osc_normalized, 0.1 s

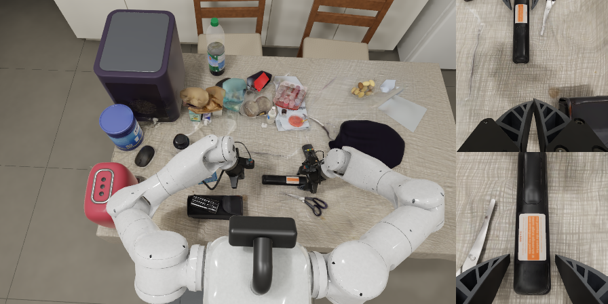R 378 -227 15, 0 42 -91, 100 0 0, 55. L 347 22 132, 0 -35 -94, -100 0 0, 9. Camera -24 59 1234, 39 2 -92, 5 -100 0

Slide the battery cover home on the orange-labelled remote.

[0.001, 0.000, 0.011, 0.000, 0.000, 0.000, -0.26, 0.000, 0.000, 0.000, 0.000, 0.000, 0.000, 0.82]
